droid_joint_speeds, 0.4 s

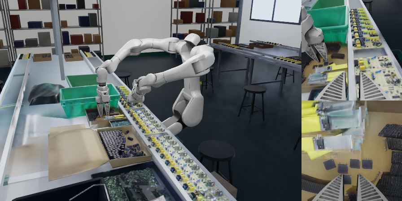R joints 12 -23 -125 -64 35 -28 60, 600 -185 21, 0 -1 -100, 100 6 0, 28. L joints -19 65 125 -116 -55 5 -36, 441 -3 161, 2 -77 -64, -99 5 -10, 29. Camera 912 1686 826, -32 -88 -34, -94 34 0

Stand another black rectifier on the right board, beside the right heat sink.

[0.00, 0.00, 0.00, 0.00, 0.00, 0.00, 0.00, 0.77, 0.70, -0.13, -0.15, 1.03, -0.28, -1.39, -0.55, 0.71]
